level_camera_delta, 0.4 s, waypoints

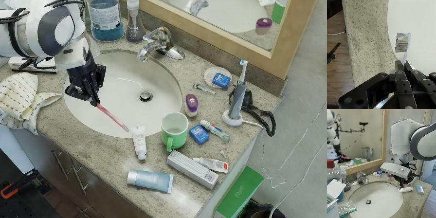R -189 746 593, 16 97 -16, 59 4 80, 7. Camera 874, 0 80 60, 100 0 0

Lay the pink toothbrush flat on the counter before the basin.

R421555496487502477493
